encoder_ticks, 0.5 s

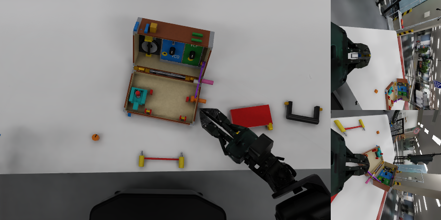R joints 12 -38 17 -109 -23 7 20, 434 -114 75, 67 67 -33, 71 -71 0, 0. L joints -17 99 -85 -104 73 -40 0, 342 455 83, 79 -26 -55, -31 -95 0, 9. Camera 303 -1 843, 17 -1 -98, 2 -100 2
2188,1618,2238,805,1792,2125,2271,0,1857,3177,1080,860,2877,1598,2052,9

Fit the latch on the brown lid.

2125,1649,2266,865,1806,2144,2284,0,1806,3225,1175,712,2899,1771,2121,0
